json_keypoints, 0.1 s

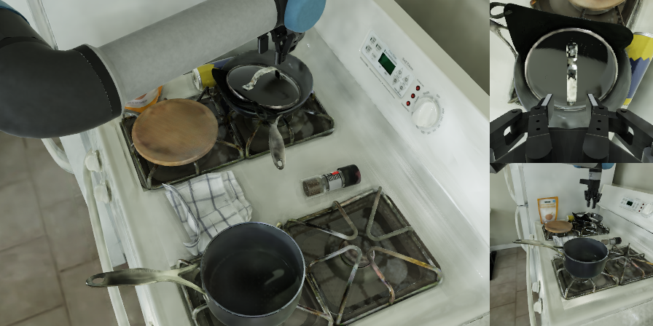R 756 388 162, 0 0 -100, -32 95 0, 40. Camera 385 -363 866, 23 56 -79, 92 -38 0
{"arm": {"points": [756.1, 387.1, 282.3, 766.2, 359.1, 162.2, 746.7, 416.2, 162.4]}}

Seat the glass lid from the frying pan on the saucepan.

{"arm": {"points": [755.2, 387.9, 278.5, 764.9, 359.7, 158.4, 745.3, 416.5, 158.5]}}
